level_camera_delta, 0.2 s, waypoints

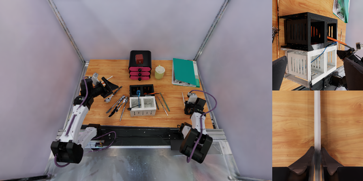R 378 922 374, 2 78 63, 100 1 -4, 7. L -168 708 441, 59 43 69, 58 -81 0, 84. Camera 943, -2 86 52, 100 2 0

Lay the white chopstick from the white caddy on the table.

R500497511506497498493 L500500500500500500500
